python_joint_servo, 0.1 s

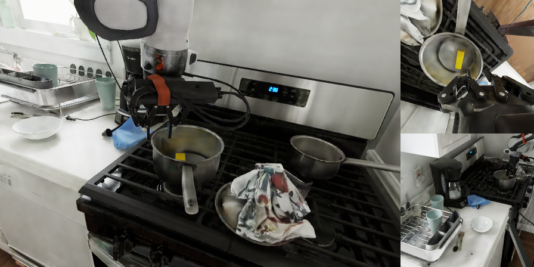R joints -9 3 -23 -121 15 125 -87, 501 -259 159, 13 15 -98, -74 68 0, 48. Camera 134 -545 408, 80 38 -46, 47 -87 11
arm.servo_j([-0.154, 0.055, -0.398, -2.104, 0.270, 2.190, -1.519])
arm.gripper.move(0.048)

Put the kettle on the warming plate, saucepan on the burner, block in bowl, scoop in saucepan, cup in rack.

arm.servo_j([-0.160, 0.237, -0.408, -1.856, 0.233, 2.041, -1.381])
